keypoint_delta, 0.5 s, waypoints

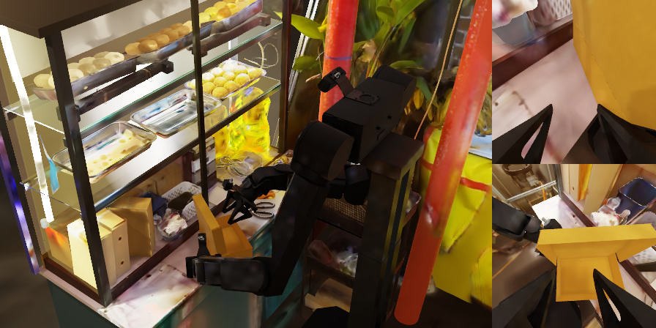R -58 1217 1476, -67 70 -25, -33 1 94, 60. L -141 1368 1404, -10 64 76, 99 -1 13, 69. Camera 1355, 0 56 83, 100 0 0

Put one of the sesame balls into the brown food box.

R613415635427462567482448576 L500500500505500501496500500
